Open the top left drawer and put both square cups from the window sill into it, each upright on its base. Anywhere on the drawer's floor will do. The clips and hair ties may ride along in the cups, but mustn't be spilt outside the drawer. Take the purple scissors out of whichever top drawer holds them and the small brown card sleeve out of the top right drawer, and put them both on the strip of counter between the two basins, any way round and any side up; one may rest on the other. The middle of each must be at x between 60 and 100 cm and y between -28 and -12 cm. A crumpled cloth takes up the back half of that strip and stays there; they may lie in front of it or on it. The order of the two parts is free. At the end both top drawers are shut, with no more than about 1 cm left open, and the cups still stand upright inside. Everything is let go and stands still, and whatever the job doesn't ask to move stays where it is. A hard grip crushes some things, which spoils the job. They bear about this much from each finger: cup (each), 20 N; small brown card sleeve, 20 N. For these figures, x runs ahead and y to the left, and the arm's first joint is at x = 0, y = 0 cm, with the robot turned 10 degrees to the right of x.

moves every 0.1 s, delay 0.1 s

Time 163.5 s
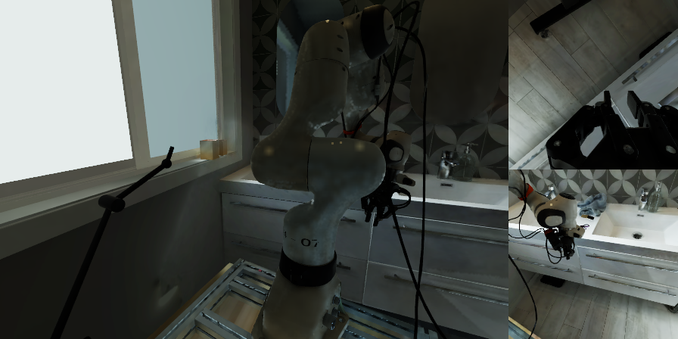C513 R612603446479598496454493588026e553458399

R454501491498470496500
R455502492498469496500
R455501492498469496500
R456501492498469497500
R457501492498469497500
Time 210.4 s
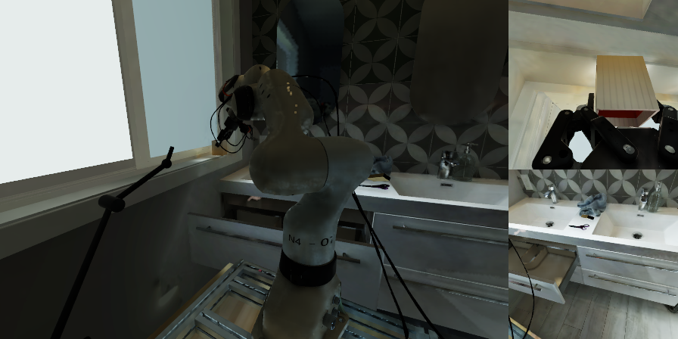C513 R450540556447584513477500403068e509489430

R500497501
R500497500
R500498499
hold
hold
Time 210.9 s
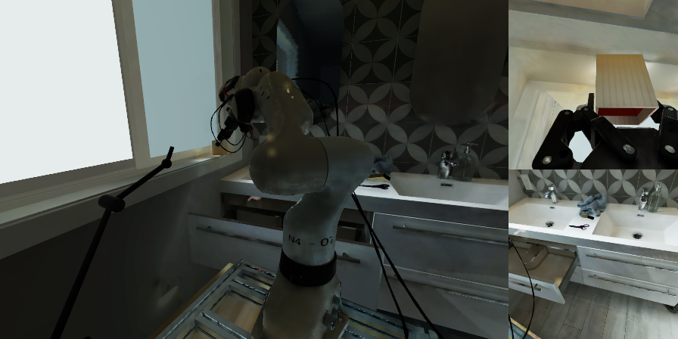C513 R450539557447584513476500403068e509491431

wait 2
R500494499
R500487499
R500487499
R501490500
R501495500
hold
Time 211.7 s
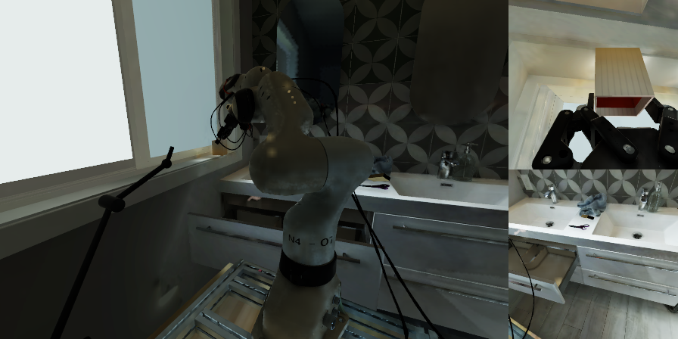C513 R450536556447584512476499403068e509491431

hold
hold
hold
hold
hold
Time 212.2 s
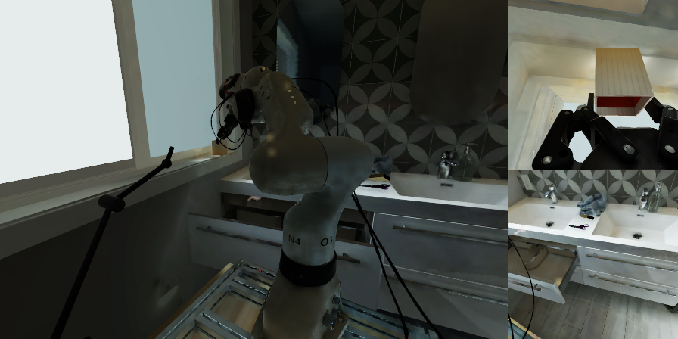C513 R450536556447584512476500403068e509491431

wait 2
R500505500500500500507
R500509501500500500507
R500510501500500500505
R500511501
R500508501
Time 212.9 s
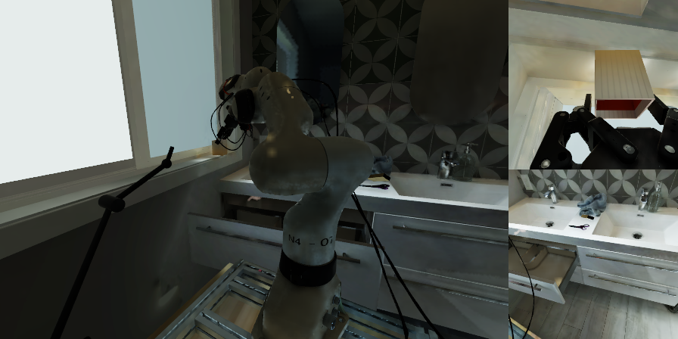C513 R450537556448584512476499403075e509491431

R500505501
R500502501502500501491
R501502501502500501491
R501502501502500500493
hold
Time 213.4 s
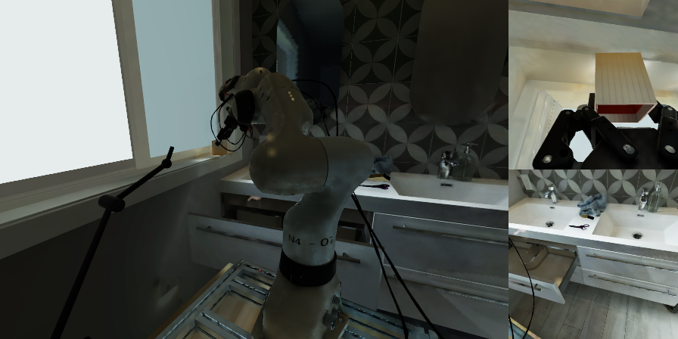C513 R450539556448584512476499403066e509492431

hold
R501502498
R501502498
R501501498
R500501498
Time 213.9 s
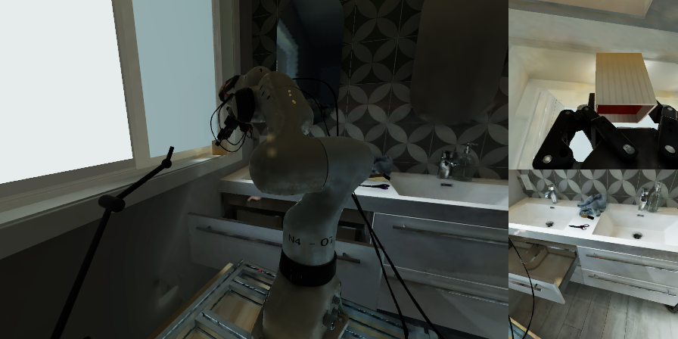C513 R450539557447584513476500403066e509490431

R500501498
R499491499
R499481499
R500481500
R500483500
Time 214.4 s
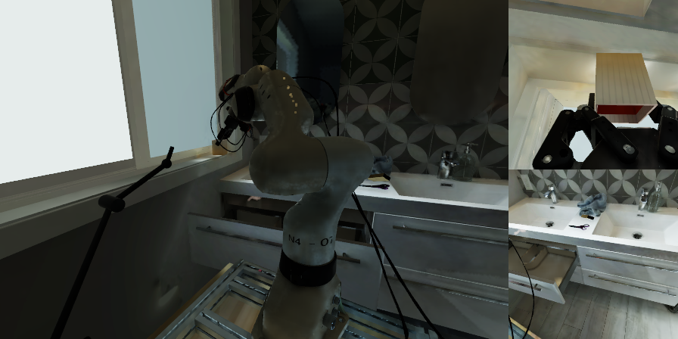C513 R450538556447584513477501403066e509490430

R501487501
R501491501
R501493501
R501493501
R501492503
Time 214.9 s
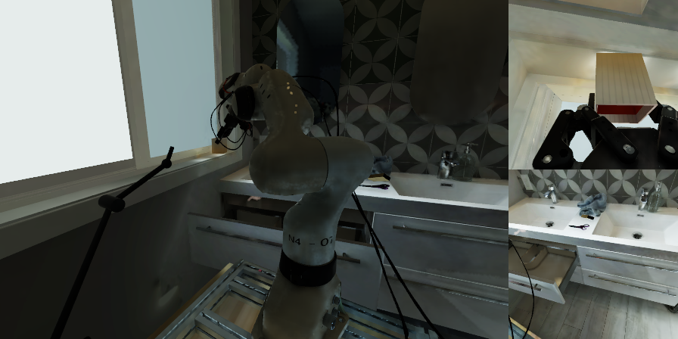C513 R450536555447584512478500403066e509489430

R500492505
R499493506
R499496505
R499498504
R500499503
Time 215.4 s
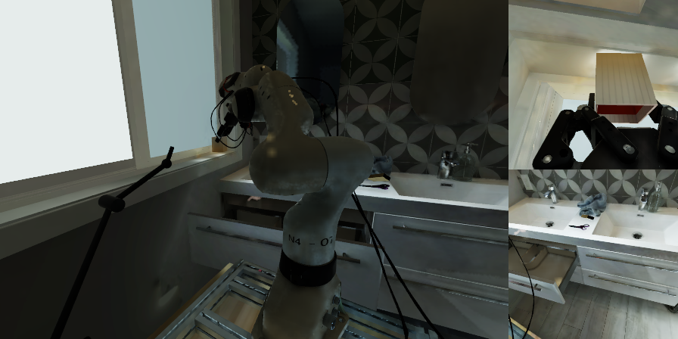C513 R450534556448584512477500403066e509490431

hold
hold
hold
hold
hold
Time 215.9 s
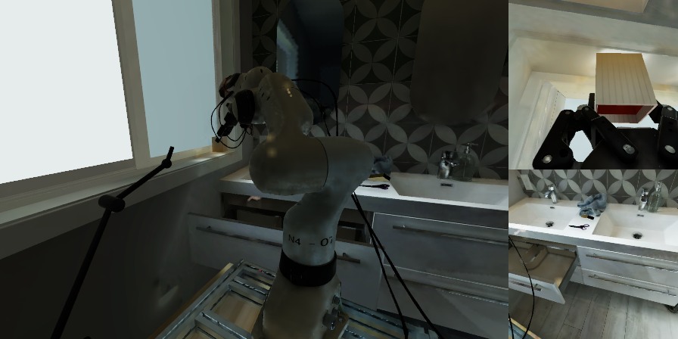C513 R450534557448584513476500403066e509491431

hold
R505499487
R510498475
R515496462
R518493450
R519493440
R520495435
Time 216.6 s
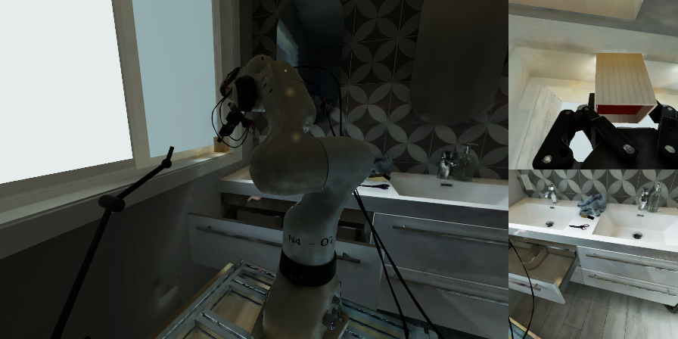C513 R454533552449585513475500403066e510481425

R522500433
R523505433
R523510434
R523514435
R522519437
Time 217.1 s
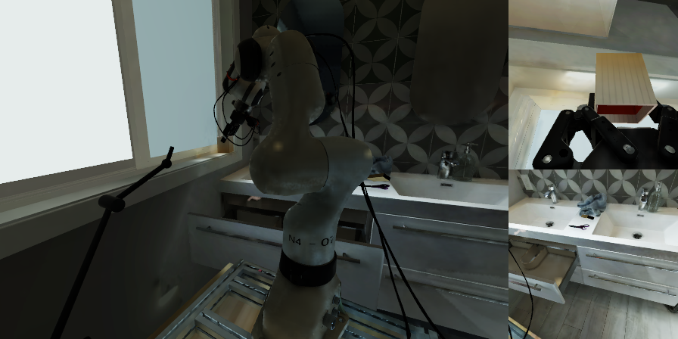C513 R462533535449585512476499403066e514463410

R521522439502499502500
R521525443502500502500
R520528446502500502500
R519531450503500502500
R519534453503500502500
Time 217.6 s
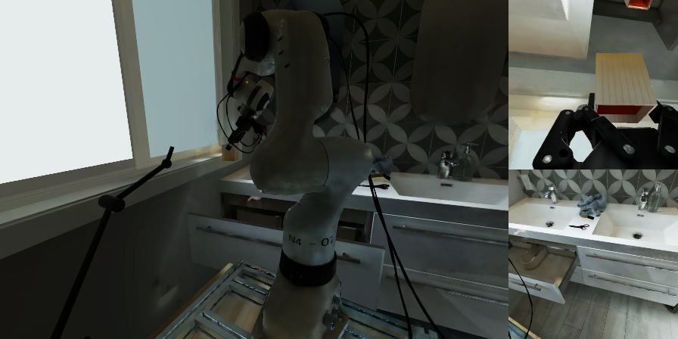C513 R469541519449585511476498403066e517454398

R518536456503500502500
R518537458503500502500
R519537460503500501500
R519537462503500501500
R519537462503500501500
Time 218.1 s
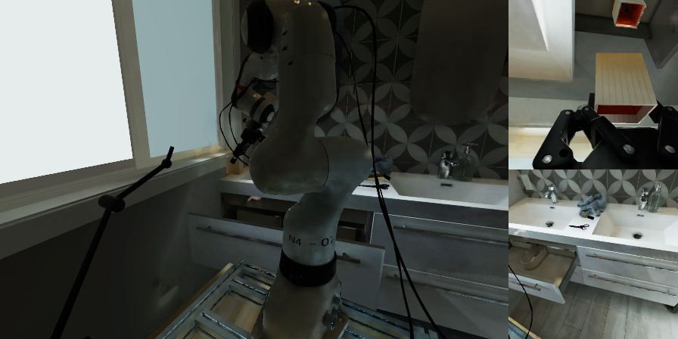C513 R475555508448585510476497403066e519451393

R519537463504500501500
R520536463504500501500
R521536463503500501500
R521536463503500500500
R521536464503500500500
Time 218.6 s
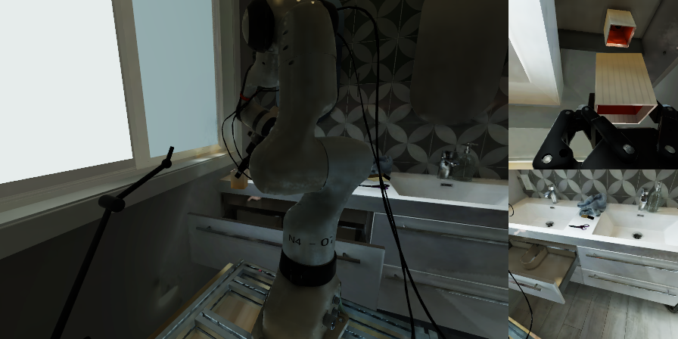C513 R481570498447584510476497403066e520451393

R520537464503500500500
R520538465503500500500
R520540467503500499500
R520543469503500499500
R518546472503500499500
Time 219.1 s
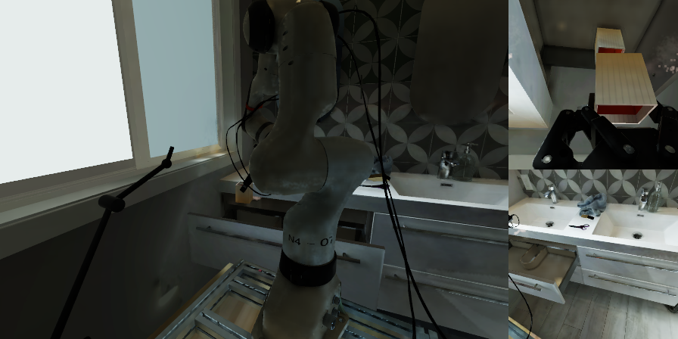C513 R487583488446584511476497403066e520451394

R516548474
R514550478
R512552480
R510553484
R509554487
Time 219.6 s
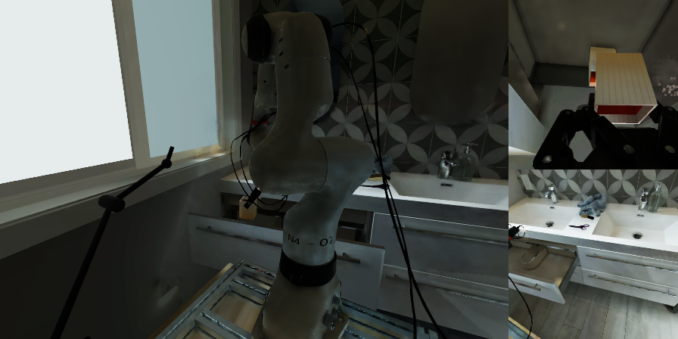C513 R491599482446583512476498403066e519455401

R507554491e503525535
R506554496502500498500e504528536
R505553498
R505552499
R505547499502500498500
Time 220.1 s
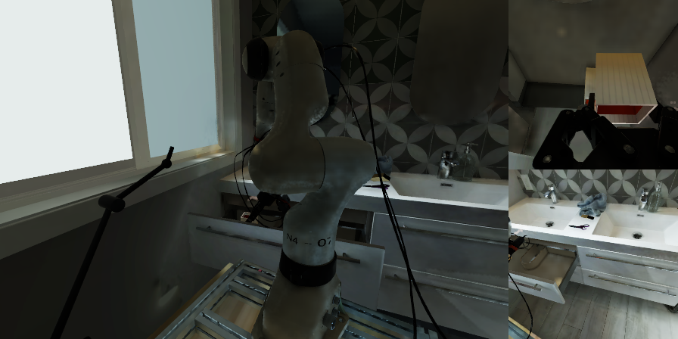C513 R492617479446583512476498403066e519464413

R504543498502500497500
R504536498502500497500
R504531498502500497500
R505523497502500498500
R505518497
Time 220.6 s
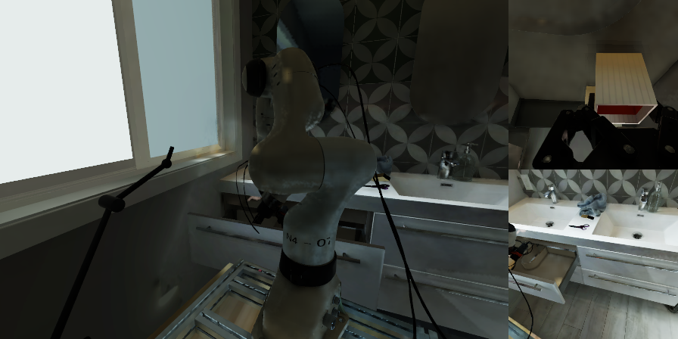C513 R491631480446583511476498403066e518474422

R506511496
R505507496502500498500
R505504495
R504502494
R504502493502500498518
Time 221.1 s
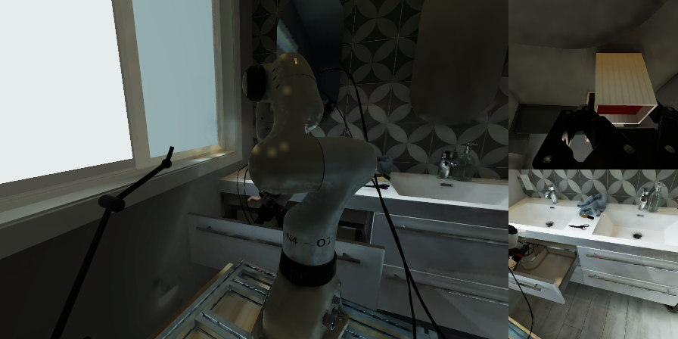C513 R492634481446583512476498403066e518477424

R504502493502500498518
R505502492501500498515
R504501492500500498507
R503500493
R501499496
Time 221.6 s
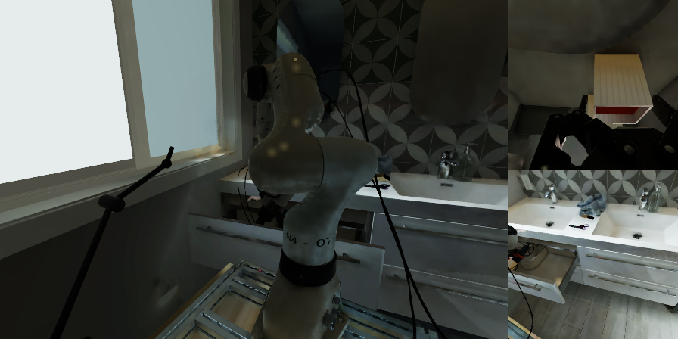C513 R493635480447584513476500403084e518477424

R500497498
R500497500
R500496500
R500496500
R500497500
R506488498
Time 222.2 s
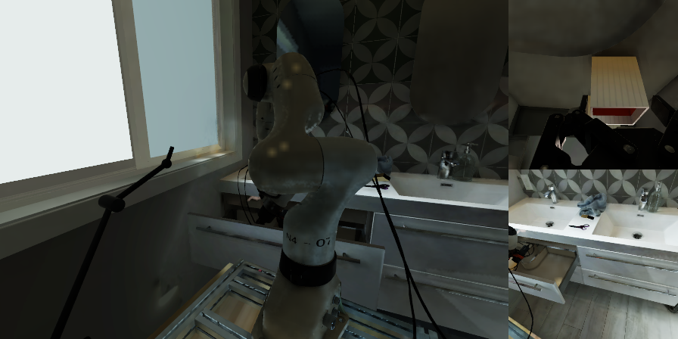C513 R493635479448584513476500403084e519476424

R512479497
R515468495499500498500
R517460492498500496500
R511455490497500493500
R505453488496501490500
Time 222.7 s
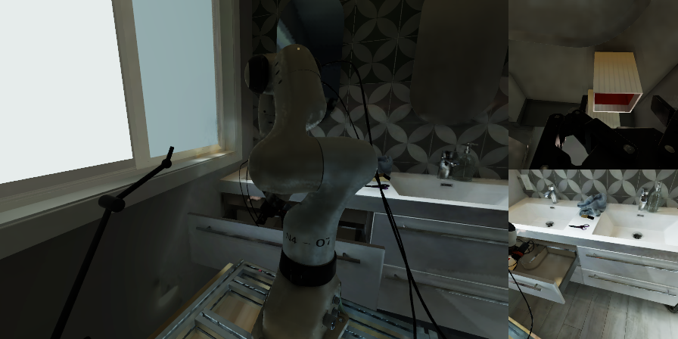C513 R497627479449585514476502403084e519470419

R498453486495501487500
R493454485494500485500
R490454485494500484500
R491455486494501484500
R493456486495502484500
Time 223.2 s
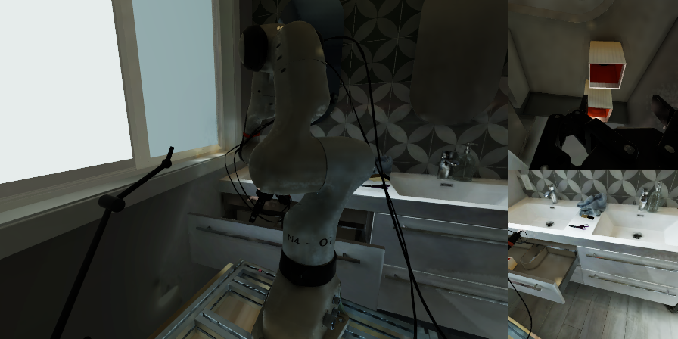C513 R496610476464593509478501402084e516458404

R495456487495503484500
R496458487495503484500
R496459488495503485500
R497472489496503490500
R500484491497503494500
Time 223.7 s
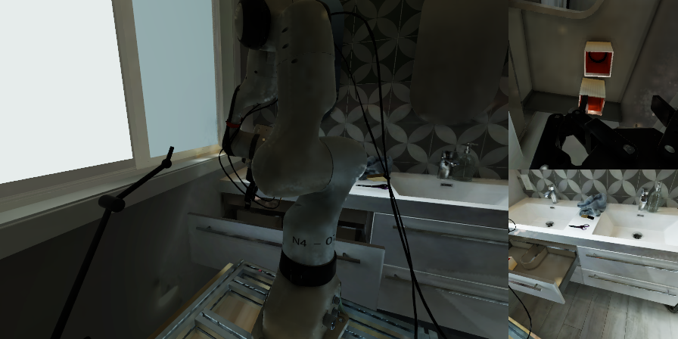C513 R493595473483598505478502402084e516450390

R504495494497503497500
R506501496497502498500
R505503497497502498500
R504502498497501498500
R502501500
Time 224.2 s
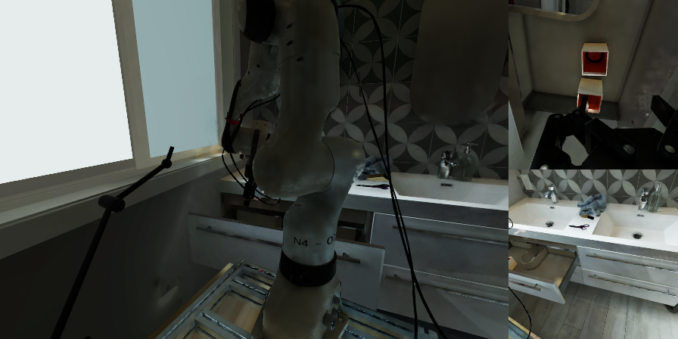C513 R493592471485599504477501403084e517448386

R500501501
R499500503
R499500503
R499500504
R500501503
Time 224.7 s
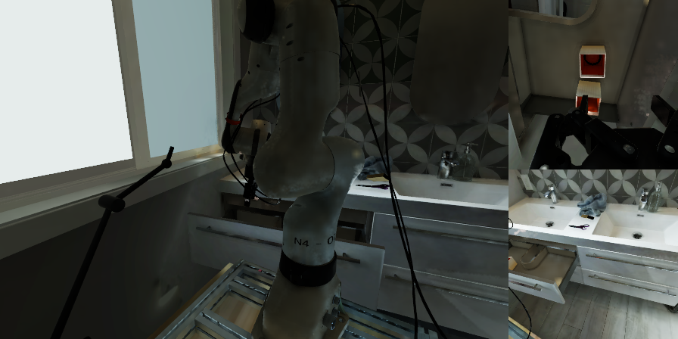C513 R493592471486599503476500403084e517448385

R500501502
R500502502
R500502501
R500502501
hold
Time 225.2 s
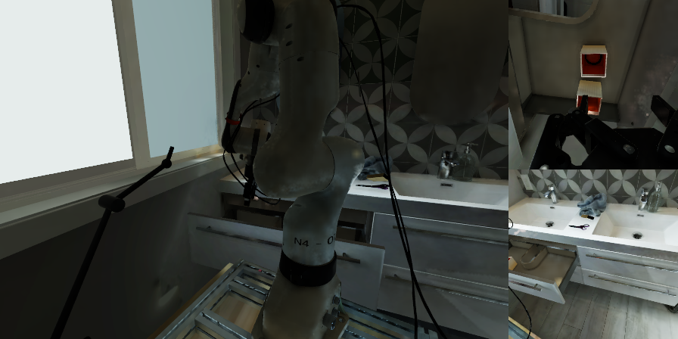C513 R493592471487599503476500403084e517448386

hold
hold
hold
hold
R499498487499502494460
R497497474498504488460
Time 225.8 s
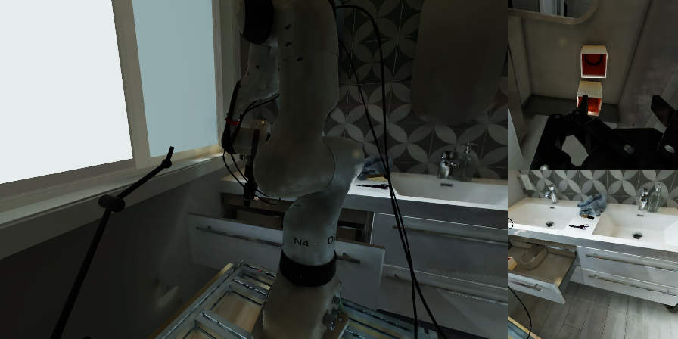C513 R493592471487599503476500403082e517448386

R495496459497506483460
R492494449497507481460
R493491443496507481463
R495489443497508481472
R496491444497508482481
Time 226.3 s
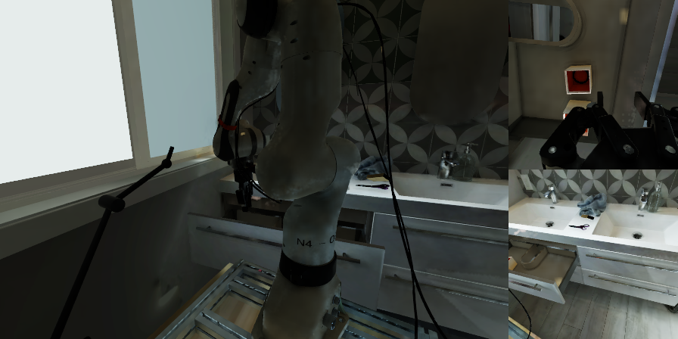C513 R492593459513599497471501404040e516447382

R495493445497507483490
R495500446498506486500
R495506447498505488500
R495513449499503492500
R496518450500502495500
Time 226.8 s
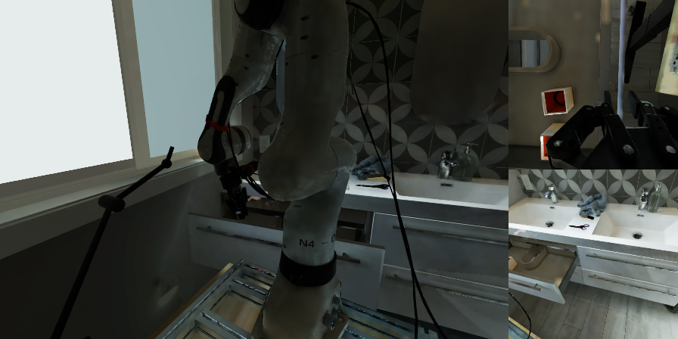C513 R489593440533594492464504407025e515446377

R497525455
R497531459
R497540470
R498546478
R499549489
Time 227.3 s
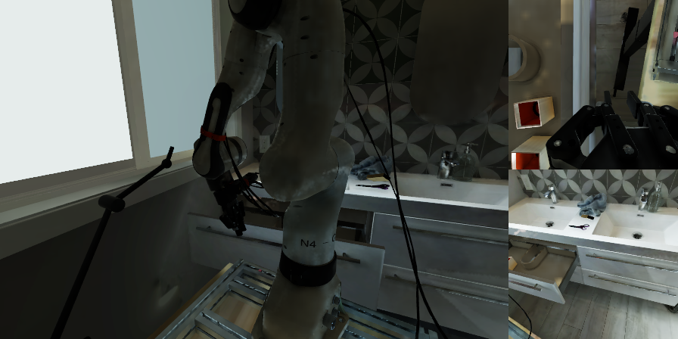C513 R488600427537593491463506407025e512446377

R500550496
R502539504
R504528512
R506515520
R507507523
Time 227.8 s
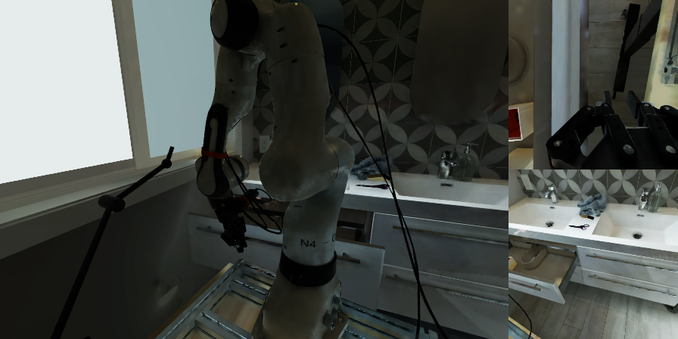C513 R489616426537592491463506407025e502453388

R509504527502500501500
R510503530503499501500
R514503539506498500500
R518504548509499499500
R521505555511500498500
